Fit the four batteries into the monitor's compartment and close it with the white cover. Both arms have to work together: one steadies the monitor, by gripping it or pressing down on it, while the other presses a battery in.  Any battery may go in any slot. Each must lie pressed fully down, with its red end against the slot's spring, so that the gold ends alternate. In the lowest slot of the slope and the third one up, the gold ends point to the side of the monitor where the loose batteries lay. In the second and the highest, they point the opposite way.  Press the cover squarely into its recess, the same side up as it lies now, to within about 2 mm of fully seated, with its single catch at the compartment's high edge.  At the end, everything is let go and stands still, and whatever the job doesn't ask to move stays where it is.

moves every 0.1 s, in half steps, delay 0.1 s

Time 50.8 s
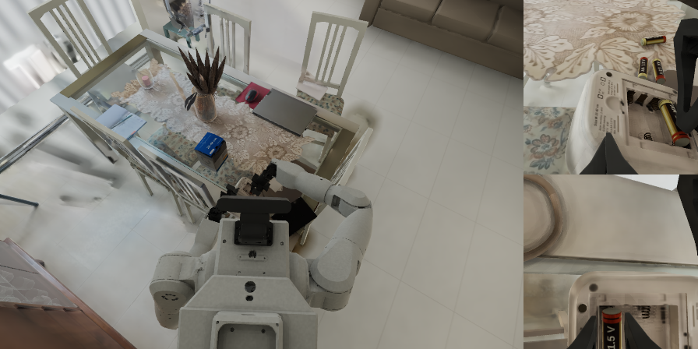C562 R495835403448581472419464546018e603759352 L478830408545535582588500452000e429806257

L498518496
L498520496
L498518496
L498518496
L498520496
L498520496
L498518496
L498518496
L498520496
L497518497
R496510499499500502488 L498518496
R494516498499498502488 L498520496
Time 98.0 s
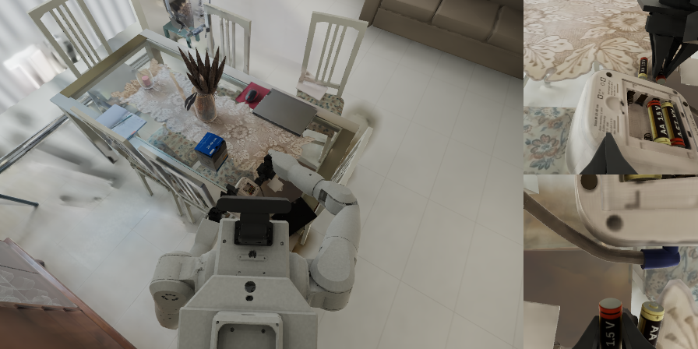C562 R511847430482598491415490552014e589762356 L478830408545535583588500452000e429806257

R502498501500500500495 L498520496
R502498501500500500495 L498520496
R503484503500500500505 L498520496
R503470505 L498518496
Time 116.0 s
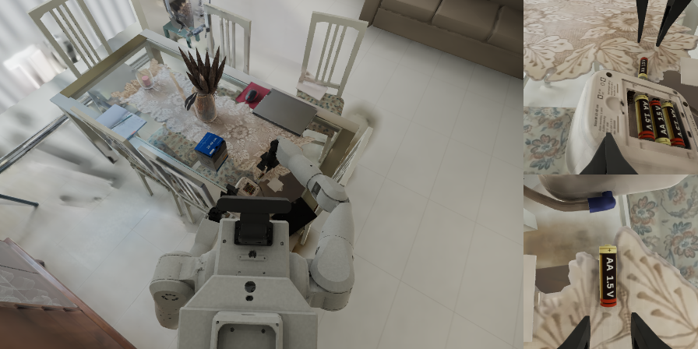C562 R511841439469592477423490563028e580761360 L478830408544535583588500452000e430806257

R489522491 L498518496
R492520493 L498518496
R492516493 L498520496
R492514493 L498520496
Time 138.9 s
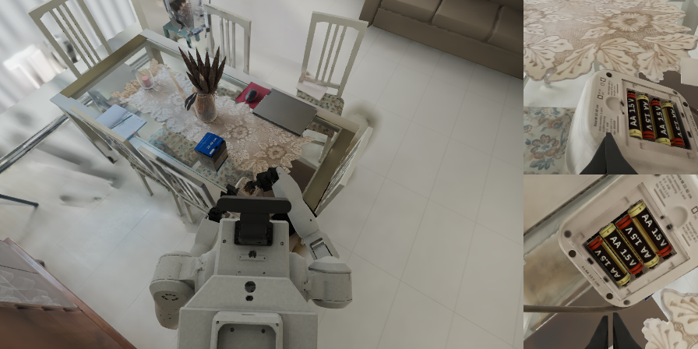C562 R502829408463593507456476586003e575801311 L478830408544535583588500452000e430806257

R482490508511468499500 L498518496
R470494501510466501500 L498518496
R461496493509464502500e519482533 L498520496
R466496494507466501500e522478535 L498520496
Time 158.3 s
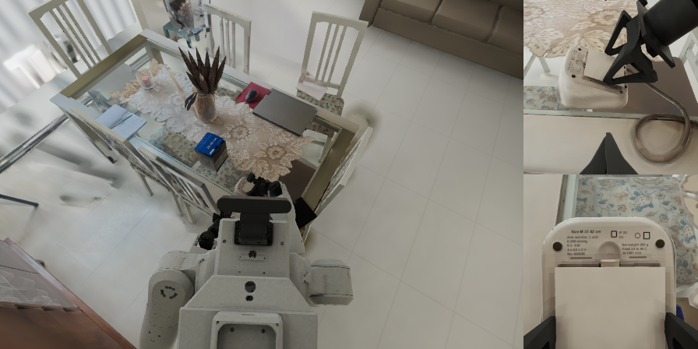C562 R493835410438570535550500587071e549808285 L474813371544538581588500453000e422790222

R500504503
hold
hold
hold
R502502501501500498520
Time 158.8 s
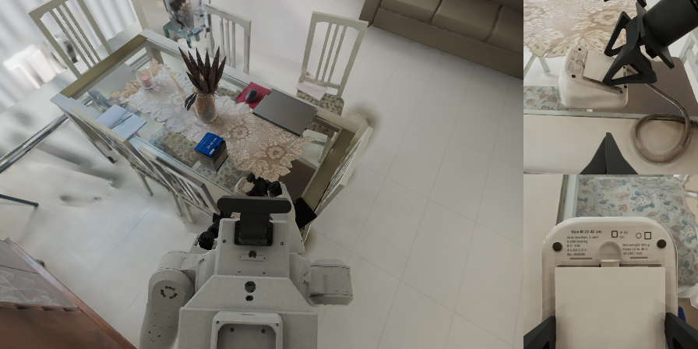C562 R493835410438570535550501587071e549808285 L474813371544538581588500453000e422790222

R502502501501500498520
R500500500500500500514
hold
hold
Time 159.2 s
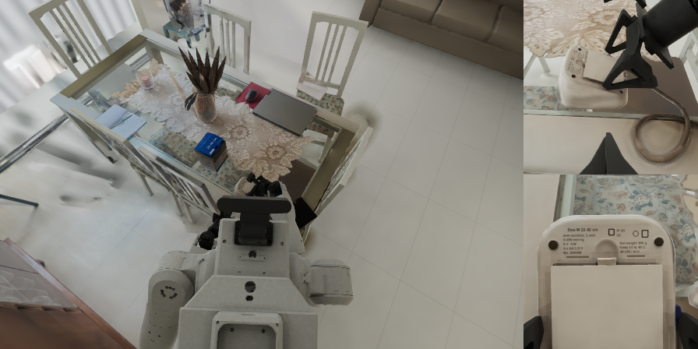C562 R493835411439571536550500586089e549808285 L474813371544538581588500453000e422790222

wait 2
R505488494
R509478489
R508482491
R504494495
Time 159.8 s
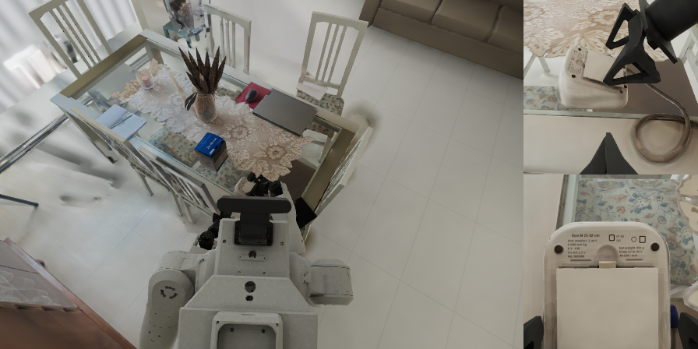C562 R494831411438570537550499586089e549808285 L474813371544538581588500453000e422790222

R501506496
R501506496
R503504497
hold
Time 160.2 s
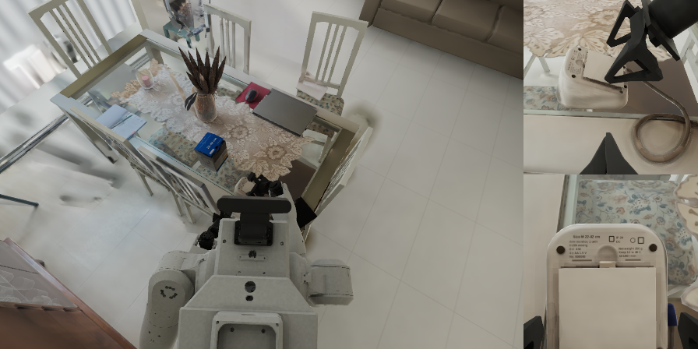C562 R494832410438570536550499586089e550808285 L474813371544538581588500453000e422790222

hold
hold
hold
R492500503498500499460
R485502508500500500460
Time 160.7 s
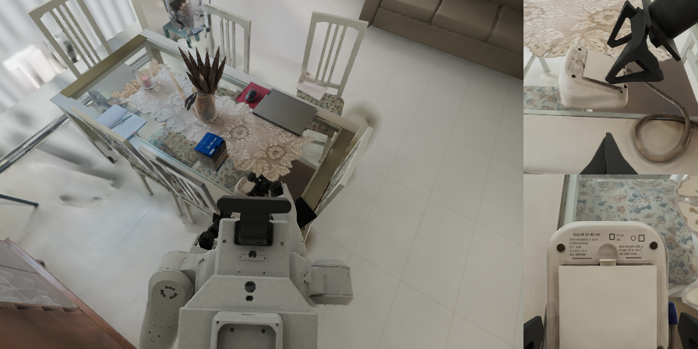C562 R495832410439571536551500586076e550808285 L474813371544538581588500453000e422790222

R485502508502500501463
R486500507502500501483
R490504505
R493508505e509500505
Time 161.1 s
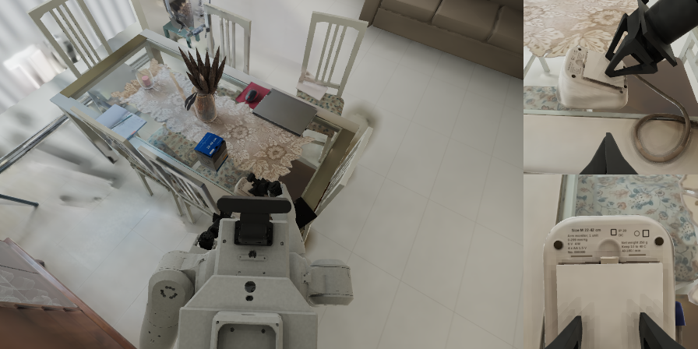C562 R494834410439571535551500586038e549808285 L474813371544538581588500453000e422790222

R495508503500500503500e512500505
R496512502
R499516502
R497514503
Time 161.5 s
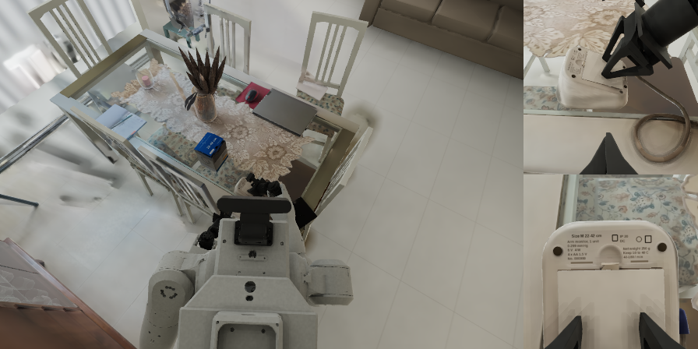C562 R492835411438570536551501586038e550808286 L474813371544538581588500453000e422790222

R499512504
R499514504
R499516504
R500514506e509500505
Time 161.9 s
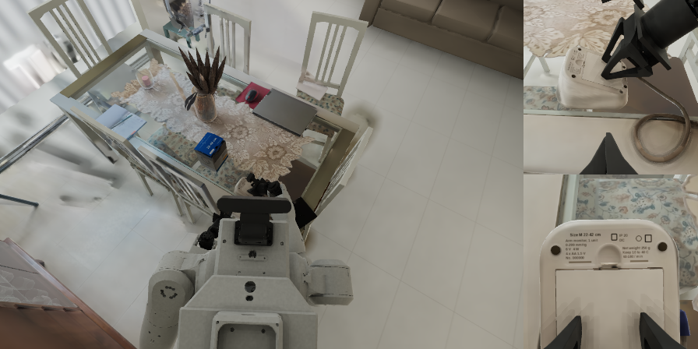C562 R492836411437570535550501587038e550808286 L474813371544538581588500453000e422790222

R502514504e510500504
R499512502
R500514503
R500514503
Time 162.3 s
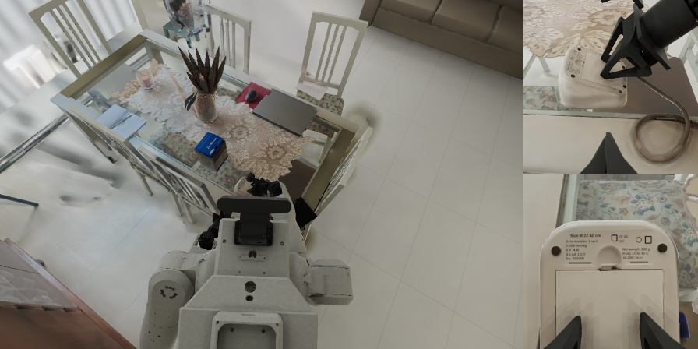C562 R492836411437569536550501587038e552808286 L474813371544538581588500453000e422790222

R500512503
R500512503
R500514503
R500512503
R500512503
R500512503
R500512503
R503504497
R505496491498502496500
R520476486
R537456482
R550444480
R558444476
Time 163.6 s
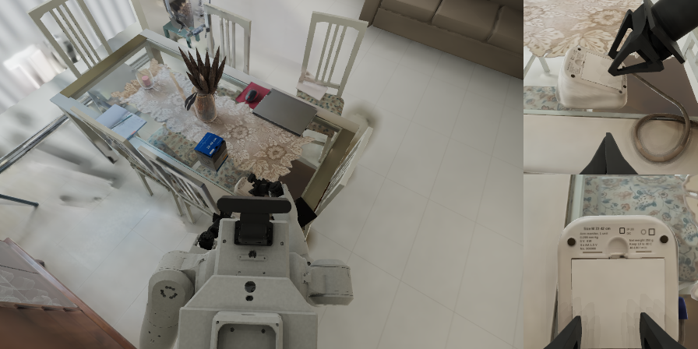C562 R497829407438571535550501586038e555809284 L474813371544538581588500453000e422790222

R547460477
R530476481e507502480
R514490491e492502488
R500496497
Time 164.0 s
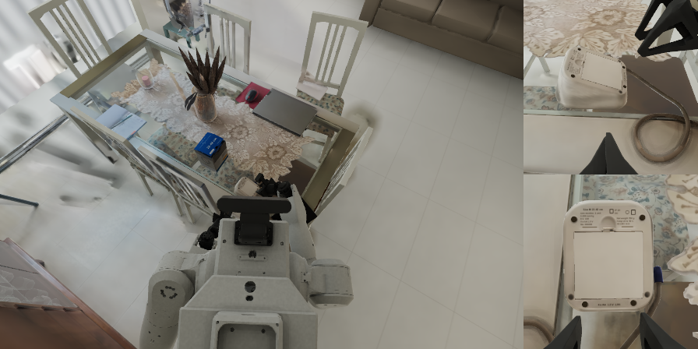C562 R506824404440572535551501586038e560809282 L474813371544538581588500453000e422790222

R493496499
R494496500
R494496500
R494496500
R496496499
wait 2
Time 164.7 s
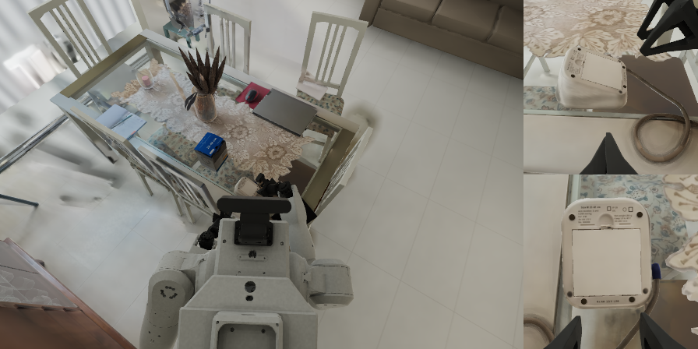C562 R505823404440571536551501586038e559809281 L474813371544538581588500453000e422790222

hold
hold
hold
hold
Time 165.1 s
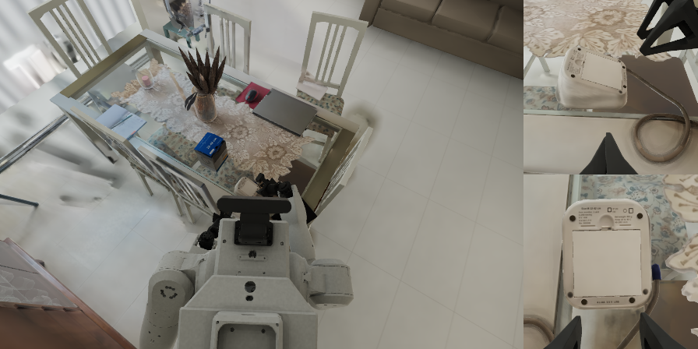C562 R505823404439571536551501586038e559809281 L474813371544538581588500453000e422790222

hold
hold
hold
hold
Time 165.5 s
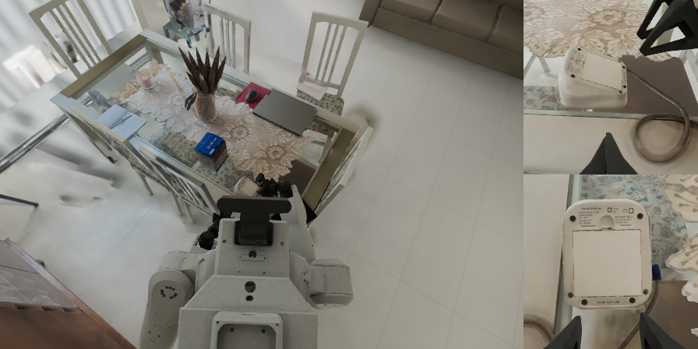C562 R505823404439571536551501586038e559809281 L474813371544538581588500453000e422790222

hold
hold
hold
hold
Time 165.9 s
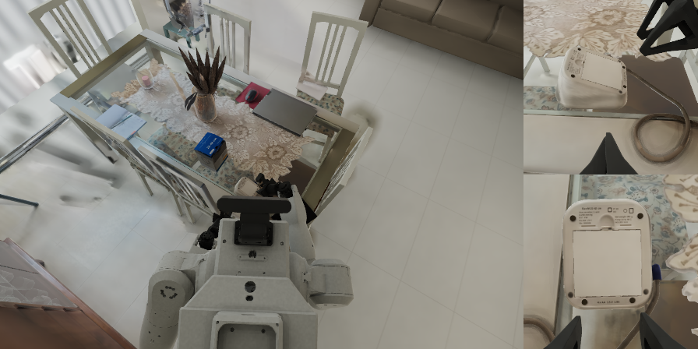C562 R505823404439571536551501586038e559809281 L474813371544538581588500453000e422790222

done
